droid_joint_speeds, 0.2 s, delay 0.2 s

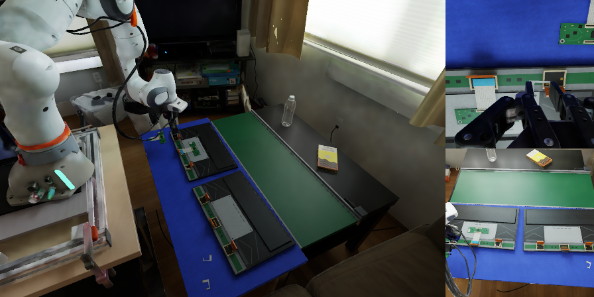R joints 46 60 -1 -112 14 174 34, 398 364 101, 1 3 -100, 6 100 3, 27. Camera 236 -642 856, 30 69 -66, 92 -40 0

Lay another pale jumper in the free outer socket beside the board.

[0.09, 0.18, -0.03, 0.26, 0.08, -0.09, -0.04, 1.00]
